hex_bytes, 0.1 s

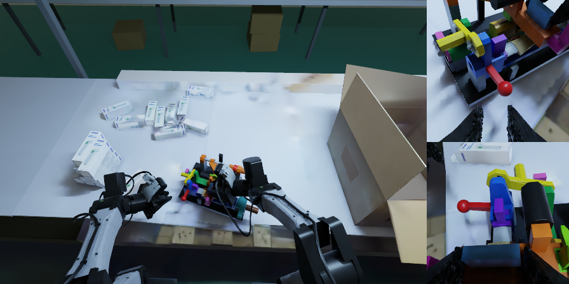R -8 733 367, -85 48 23, 35 17 92, 47. L -169 724 332, 69 57 45, 59 -7 -80, 22. Camera 872, -1 78 62, 100 1 0

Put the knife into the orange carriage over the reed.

8137F57DA8037EF80073C800800800800800800C43
